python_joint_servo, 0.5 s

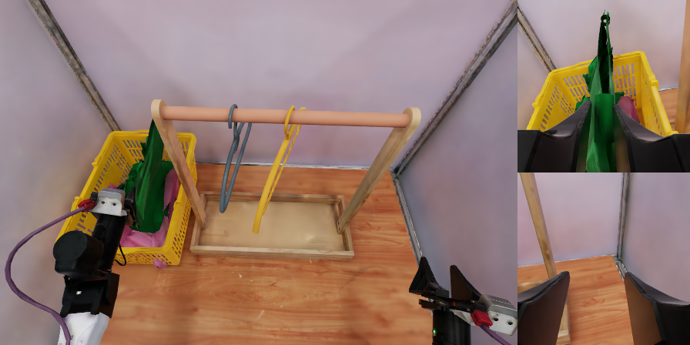R joints -27 23 41 -6 -13 2, 225 -374 380, 95 -22 20, -23 -97 0, 55. L joints 8 60 55 12 9 15, 384 339 390, 99 -3 12, 1 -96 -28, 23. Camera 50 -1 949, 58 2 -82, 4 -100 0
right.servo_j([-0.464, 0.394, 0.723, -0.112, -0.233, 0.044])
right.gripper.move(0.055)
left.servo_j([0.136, 1.043, 0.961, 0.212, 0.162, 0.267])
left.gripper.move(0.023)

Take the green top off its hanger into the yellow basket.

right.gripper.move(0.056)
left.servo_j([0.076, 1.066, 0.832, 0.250, 0.066, 0.360])
left.gripper.move(0.000)
